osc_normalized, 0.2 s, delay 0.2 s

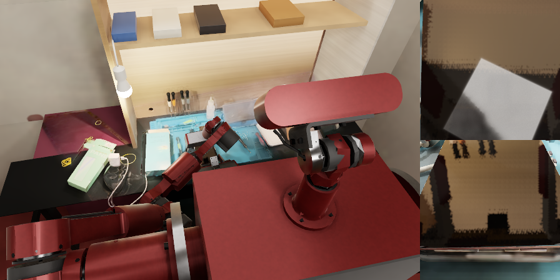R 551 32 23, 92 9 -38, 10 -100 0, 78. L 633 44 39, 50 4 -86, 8 -100 0, 85. Camera -185 177 962, 66 -13 -74, -19 -98 0

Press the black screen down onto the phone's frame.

[0.000, 0.000, 0.000, 0.000, 0.000, 0.000, -0.55, 0.000, 0.000, 0.021, 0.019, 0.004, 0.002, -0.84]
